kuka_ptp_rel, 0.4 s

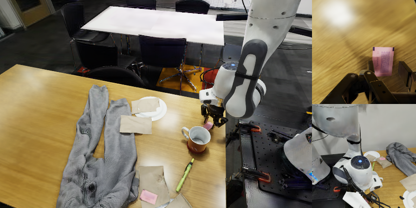R joints -29 37 0 -154 -1 190 -82, 315 -162 22, 1 0 -100, -81 59 0, 45. Camera 453 402 696, 17 -67 -72, -97 -25 1

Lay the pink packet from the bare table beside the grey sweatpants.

PTP_REL {A1 -0.01, A2 0.75, A3 -0.01, A4 0.38, A5 -0.01, A6 0.37, A7 -0.01}
GRIP(44.2)
